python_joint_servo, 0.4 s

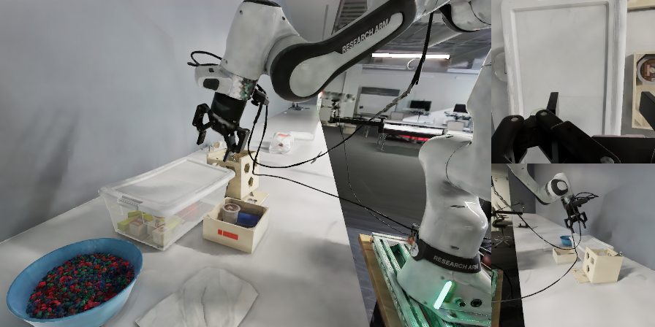R joints 13 -6 -3 -128 -25 138 -54, 584 49 205, 34 -23 -91, -92 10 -37, 81. Camera 347 609 362, 24 -93 -29, -96 -27 8
arm.servo_j([0.227, -0.107, -0.061, -2.235, -0.442, 2.414, -0.946])
arm.gripper.move(0.081)

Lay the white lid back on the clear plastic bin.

arm.servo_j([0.230, -0.097, -0.056, -2.208, -0.456, 2.375, -0.936])
arm.gripper.move(0.080)
